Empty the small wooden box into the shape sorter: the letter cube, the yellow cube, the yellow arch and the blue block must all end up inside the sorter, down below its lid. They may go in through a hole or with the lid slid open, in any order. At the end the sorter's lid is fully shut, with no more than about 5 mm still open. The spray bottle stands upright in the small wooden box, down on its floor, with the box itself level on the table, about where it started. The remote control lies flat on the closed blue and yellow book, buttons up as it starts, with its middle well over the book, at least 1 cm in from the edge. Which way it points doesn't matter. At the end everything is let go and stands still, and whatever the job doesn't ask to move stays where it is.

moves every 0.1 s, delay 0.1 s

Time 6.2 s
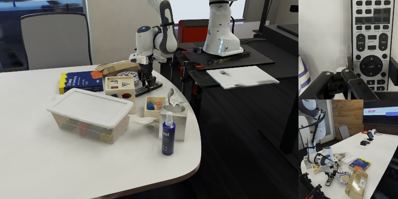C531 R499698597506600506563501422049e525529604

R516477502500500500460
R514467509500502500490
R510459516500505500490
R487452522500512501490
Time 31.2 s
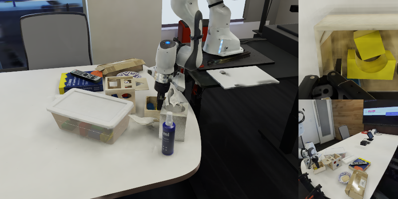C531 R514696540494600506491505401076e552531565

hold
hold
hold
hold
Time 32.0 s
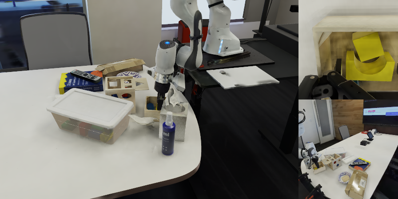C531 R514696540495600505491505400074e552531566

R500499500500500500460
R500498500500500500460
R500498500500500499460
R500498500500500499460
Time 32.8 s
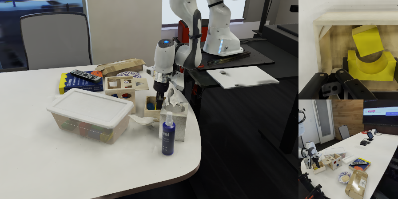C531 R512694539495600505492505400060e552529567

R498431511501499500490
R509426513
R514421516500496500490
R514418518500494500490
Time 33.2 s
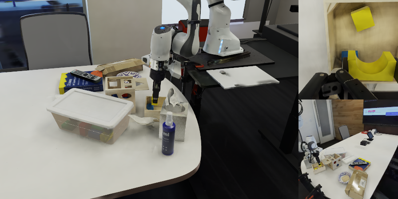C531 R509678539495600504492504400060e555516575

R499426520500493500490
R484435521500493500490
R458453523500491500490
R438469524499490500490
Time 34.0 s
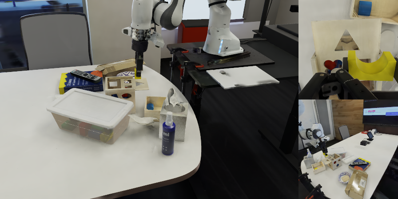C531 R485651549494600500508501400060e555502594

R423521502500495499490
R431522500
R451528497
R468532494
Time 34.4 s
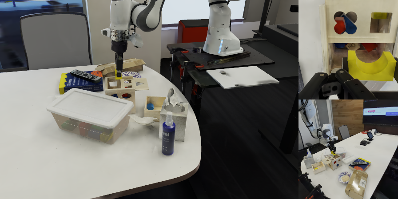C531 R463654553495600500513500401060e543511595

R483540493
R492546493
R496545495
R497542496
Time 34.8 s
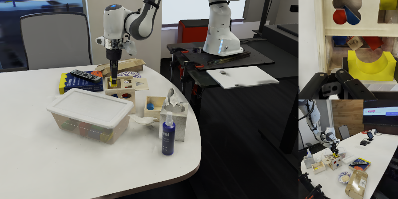C531 R459664552497600500513501401060e537519592

R496529496
R495516496
R493506496
R493501496
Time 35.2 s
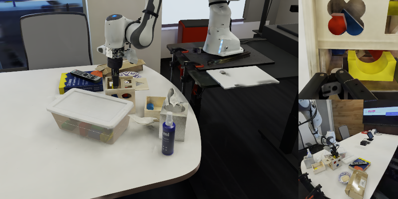C531 R460673552497600501514501401060e534525590

R494500497
R495501497
R496502498
R497502499
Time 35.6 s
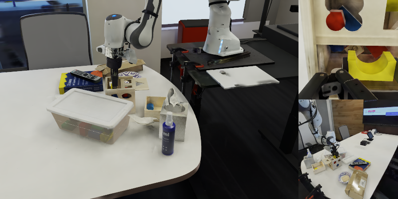C531 R458673551496600500514501401060e533525590

R499502500
R499502500
hold
hold
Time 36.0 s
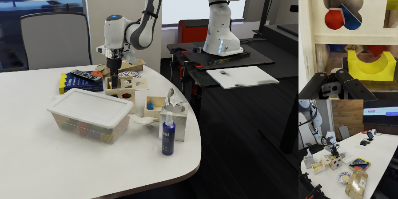C531 R458673551495600500514500401060e533526590

hold
hold
hold
hold
R500499501500500500514
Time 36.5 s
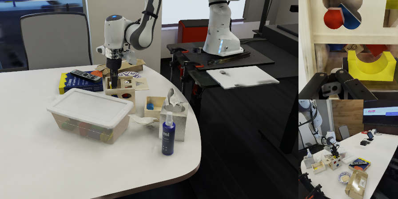C531 R458673551495600500513500401060e533526590

R501499501500500500513
R504487503500500500513
R508475505500500500507
R512463505500500500475
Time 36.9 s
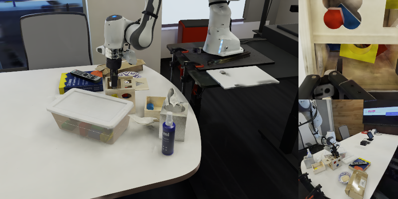C531 R458673551495600499513500401074e534525590

R518453506501500499475
R538456503501499498479
R556463500502498496489
R578475494502496495500
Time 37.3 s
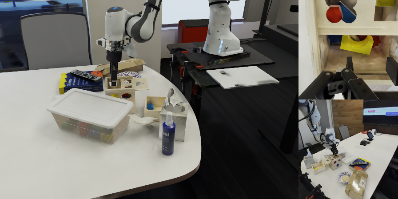C531 R459663550494600498513499401049e538519592

R593484491502494494500
R600492489502493494500
R600497490501493495500
R597505491501493495500
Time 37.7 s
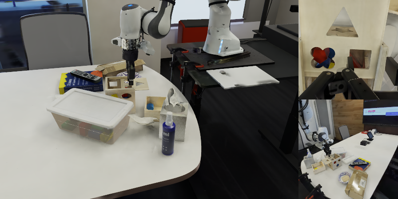C531 R482661545500600499518499402049e546511591

R594511492501493496500
R585520494501493496500
R576528494500494497500
R554531498500496498500
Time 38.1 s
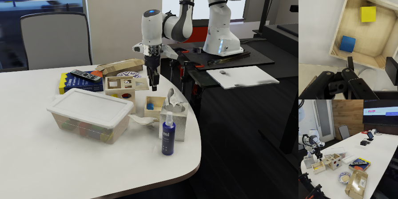C531 R509666540505600500525499403049e552508587

R535534501
R518525503
R508515503
R504506502
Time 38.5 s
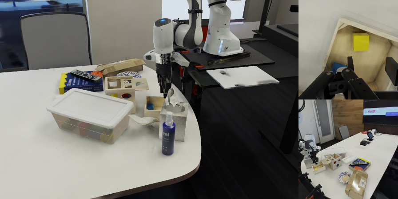C531 R519675539506600500527498404049e551512583

hold
hold
hold
R502499501
R502499501
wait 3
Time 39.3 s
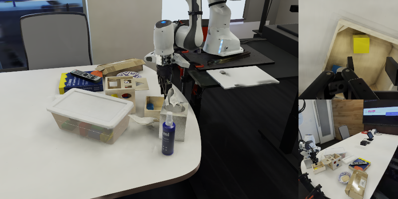C531 R520676539506600500528498404049e551513582

R500499502
R500499502
R500499502
hold
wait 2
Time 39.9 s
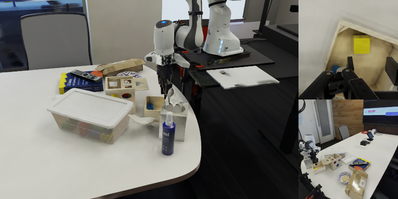C531 R520676539506600500528498404049e551513582

hold
R500511500500499499500
R500523501500498499500
R500536501500497498500
R499546500500497498500
R498549498500497498500
R496548496499497499500
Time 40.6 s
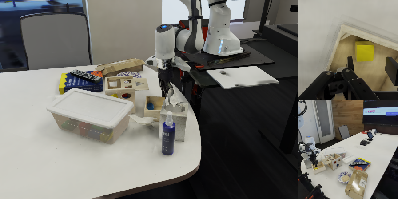C531 R522682541507600501528499404049e549517579

R496541497499497499500
R497534498499497500500
R497524498499497500500
R496516497499497500500
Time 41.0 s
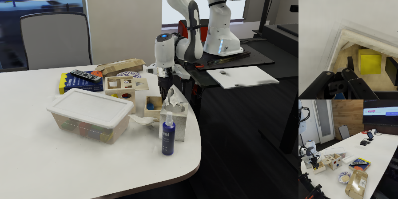C531 R522692541508600501527499404049e545525576

R496511496499497500500
R495509495500497500500
R496508496500497499500
R496508496500497499500
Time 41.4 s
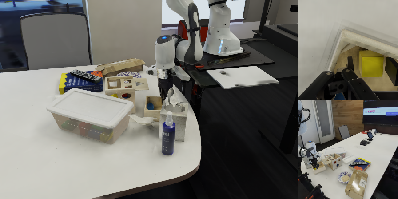C531 R522693541507600500528498404049e544526575

R498508498500497499500
R499507499
R500504500
hold
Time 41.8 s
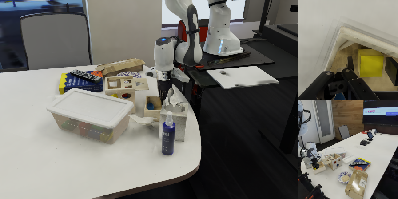C531 R522695540507600500530498405049e543528574

hold
R500498501
R500497502
R501497501
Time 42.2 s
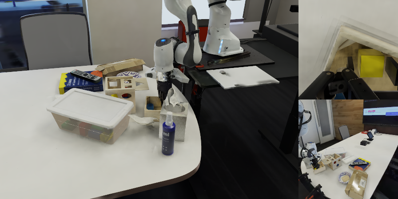C531 R521696540507600500530498405049e543529574

R501497500
R502497500
R502497500
R502497500
R502497500500500500460
R502497499500500500460
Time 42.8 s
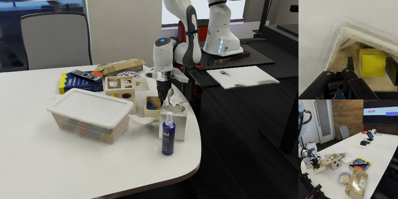C531 R521696541508600501530498405047e543529575

R502497500500500500460
R502497500500500500465
R501485502500500500470
R500472504500500500470
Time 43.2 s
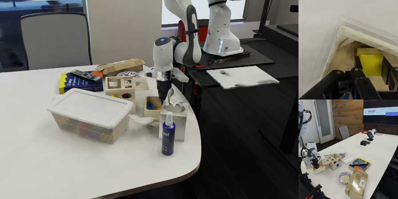C531 R521695540508600501530498405030e543527575

R497450503500500500470
R494432503
R486417505500502501490
R479408507500504502490
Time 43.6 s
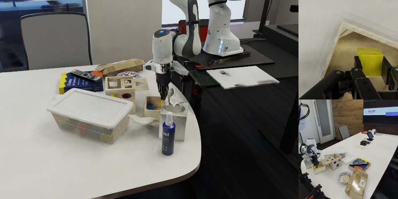C531 R519683540508600501530498405030e547518580

R464412512500506502490
R453420516500508503490
R439437520500509503490
R428453522500509503490
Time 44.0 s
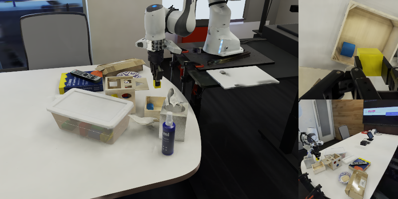C531 R508658543505600501525499403030e555503592

R418472521500508503490
R411486519500508503490
R407502517500507502490
R405515515500506502490
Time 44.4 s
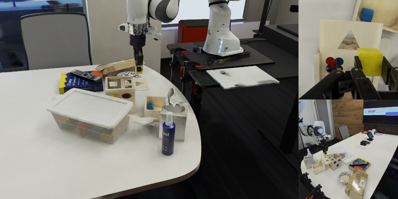C531 R485645551502600500517500401030e555500599

R413530510500504501490
R422540507
R445549500
R463554494
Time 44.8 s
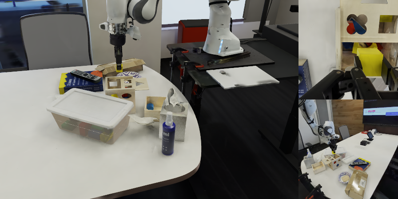C531 R463649559500600501513501401030e544508599

R478557490
R485558488
R489554488
R492550489
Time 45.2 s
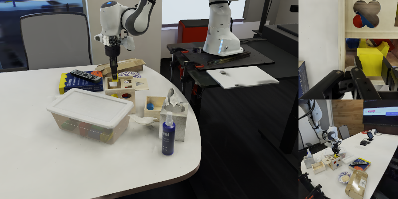C531 R459663559502600502513502401030e536518597

R492535489498500502490
R491523488498500502490
R489512488498500502490
R489508488498500503490
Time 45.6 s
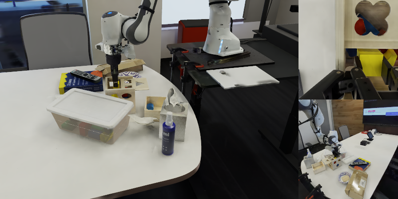C531 R459671560503600502513502401030e532523595

R491507489498500502490
R492508490498500502490
R494508491
R496507493
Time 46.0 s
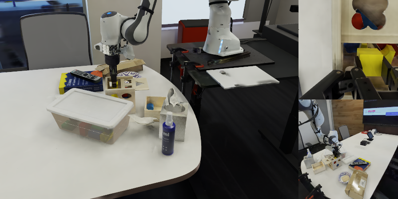C531 R458672558502600501513501401030e532524594

R498505496
R498502499
R499499501
R499498502
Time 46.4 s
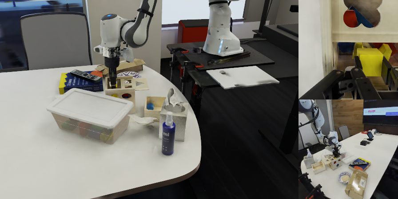C531 R457674556501600500513500401030e531526593

R500498503
R500498503
R501498502
R501498501
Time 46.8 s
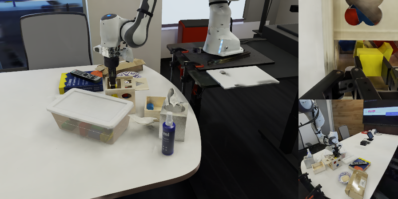C531 R456674556501600500513500401030e531527593

R502498500
R502498500
R502498501
R501498501
R501498501
R501498501
R502498501
R502499501
R502499501
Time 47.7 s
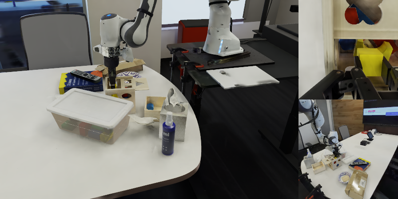C531 R456673556500600500513500401030e531526593

R503500501
R502500501
R502500501
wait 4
R500500500500501500514
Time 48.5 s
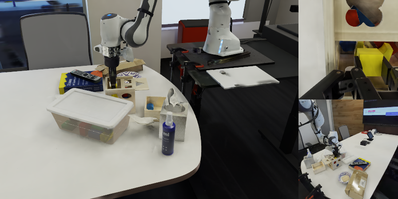C531 R457673557501600500513500401030e531526593

R500500500500501500514
R504489502500500500514
R508478504500500500508
R510463505500500500505
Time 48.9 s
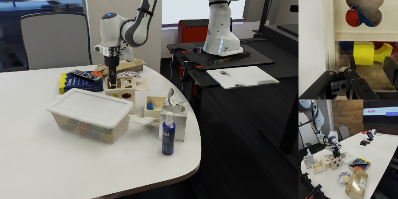C531 R457672557501600500513500401044e532525594

R512452504500500500505
R524455500502501501505
R536462495504501503500
R557477488508502506500
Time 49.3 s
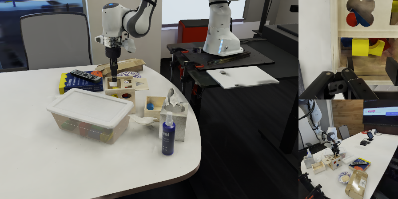C531 R460661557500600500513500401049e538516595

R573489482511502509500
R581500478513502513500
R584507477514503516500
R581515478514503517500
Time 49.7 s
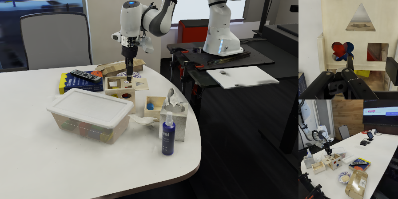C531 R480657551493599511510512401049e552509587

R576521478513503517500
R565531480511502515500
R553541482510502514500
R530545489507501511500
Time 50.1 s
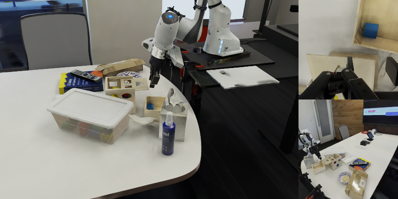C531 R506663544481595525504526404049e570508573

R511546494506500509500
R494534497503499507500
R486522496501498505500
R484513494500498504500
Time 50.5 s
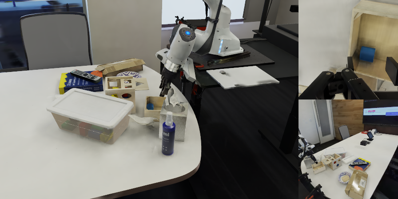C531 R515673543476592532500533405049e577515564

R487508493500498503500
R490506492500498503500
R492507493500497502500
R494507495
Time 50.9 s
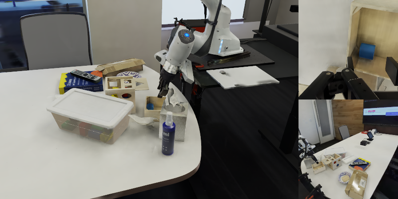C531 R513674543474591532500533405049e577517562

R496507497
R497505499
R498503500
R500500500
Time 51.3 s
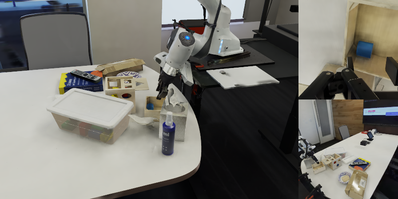C531 R512675542472591531501533406049e577519561

hold
R502498499
R503498499
R503499499
R503499500
R503498500
R502498500
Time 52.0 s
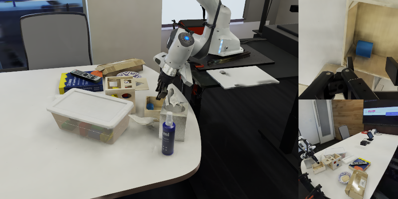C531 R511676542472591531501533406049e576519561

R502498500
R501498501
R501498501
R501499502
R502499502
R502500502
R502500502
R501500502
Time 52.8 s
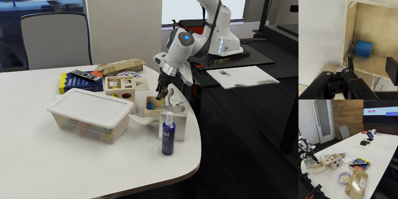C531 R512676541473591531501532405049e576519561

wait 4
R495511500500501502500
R490524500500503504500
R484537499500504506500
R478549497500504508500
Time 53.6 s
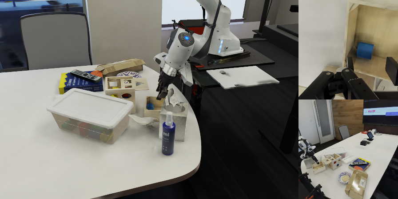C531 R512677542473591532500533406049e576520560

R478548499499503507500
R479542502499502506500
R482531506499501505500
R484521508499501504500
